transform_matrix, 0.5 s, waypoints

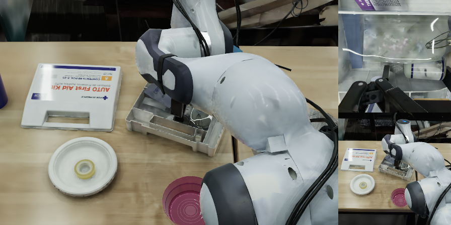R 653 -92 31, 0 4 -100, -72 69 3, 75. Camera -16 208 900, 60 -23 -77, -37 -93 -1
matrix: -0.693 -0.721 0.001 0.653 -0.720 0.692 0.041 -0.092 -0.030 0.028 -0.999 0.031; gripper: 0.075

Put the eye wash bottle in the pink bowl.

matrix: -0.704 -0.709 0.043 0.650 -0.710 0.703 -0.039 -0.099 -0.002 -0.058 -0.998 0.033; gripper: 0.071
